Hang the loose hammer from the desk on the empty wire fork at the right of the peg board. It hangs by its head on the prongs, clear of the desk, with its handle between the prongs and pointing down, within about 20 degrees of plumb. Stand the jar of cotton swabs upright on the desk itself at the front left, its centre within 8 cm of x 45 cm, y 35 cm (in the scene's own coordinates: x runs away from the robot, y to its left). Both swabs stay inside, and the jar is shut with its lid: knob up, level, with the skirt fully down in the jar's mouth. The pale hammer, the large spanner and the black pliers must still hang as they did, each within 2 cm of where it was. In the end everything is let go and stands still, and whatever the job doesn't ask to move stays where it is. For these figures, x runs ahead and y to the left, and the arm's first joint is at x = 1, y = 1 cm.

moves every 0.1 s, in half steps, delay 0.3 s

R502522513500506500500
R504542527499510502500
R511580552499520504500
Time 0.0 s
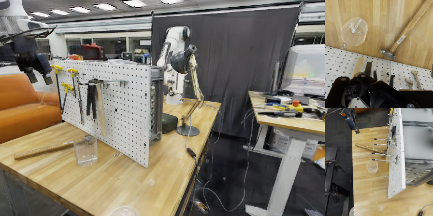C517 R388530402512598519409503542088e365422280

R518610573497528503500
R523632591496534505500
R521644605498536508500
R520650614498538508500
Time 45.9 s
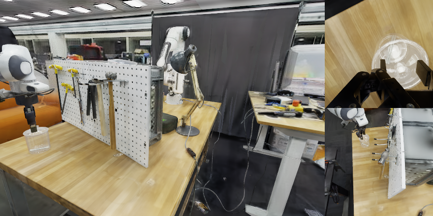C517 R357583417500600500437500578051e376440332

R501492498
R501494496
R501494496
R499496496
R500468494498500499538
R500440494498500499538
R501406492498500499535
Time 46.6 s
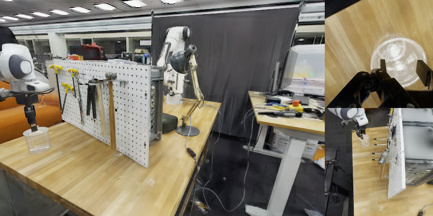C517 R357582418500600500437499578051e376439332

R499380489497500501525
R500390487497500503515
R500408485497500503506
R500448485
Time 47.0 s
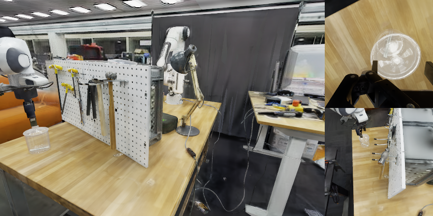C517 R357575419501600501437500578077e376436328

R499480485494498504500
R496500486494498506500
R496508486494498506500
R497508489496500507500
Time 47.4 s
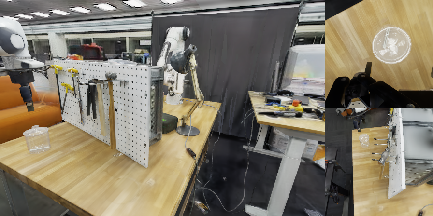C517 R358560419502600502437500578088e374431319

R495508488496500507500
R497506491496500505500
R497504495
hold
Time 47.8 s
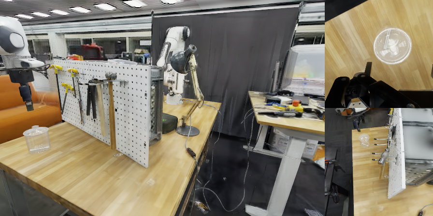C517 R357560418501600501437500578088e374431319

hold
hold
hold
hold
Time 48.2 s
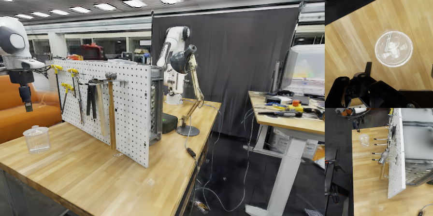C517 R357561417500600500437500578088e375431319

hold
hold
hold
hold
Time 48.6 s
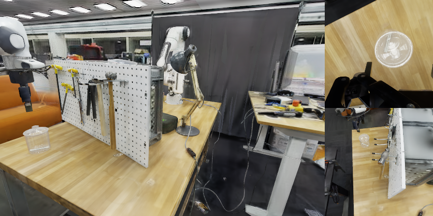C517 R357561417500600500437500578088e375431319

hold
hold
hold
hold
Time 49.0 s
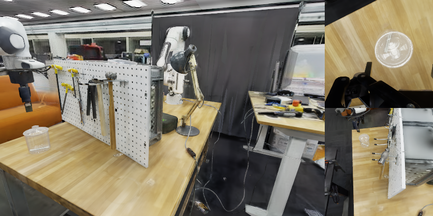C517 R357561417500600500437500578088e375431319

hold
hold
hold
hold
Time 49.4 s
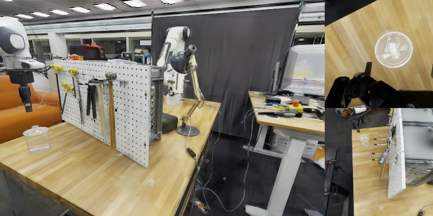C517 R357561417500600500437500578088e375431319

done
